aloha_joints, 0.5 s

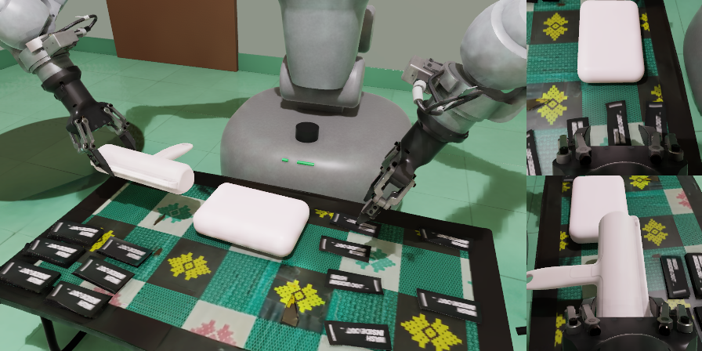R joints 37 30 -91 81 46 -3 -56, 493 -246 101, 5 57 -82, 100 -8 0, 66. L joints -29 -32 76 -89 -33 18 61, 475 199 105, -2 -42 -91, -100 4 0, 64. Camera 997 224 490, -78 -30 -55, -35 94 0
[-0.500, -0.557, 1.326, -1.547, -0.572, 0.312, 1.060, 0.66, 0.640, 0.515, -1.592, 1.421, 0.811, -0.055, -0.970, 0.69]

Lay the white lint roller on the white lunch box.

[-0.500, -0.557, 1.326, -1.547, -0.572, 0.312, 1.060, 0.66, 0.573, 0.615, -1.491, 1.500, 0.824, -0.196, -0.884, 0.26]
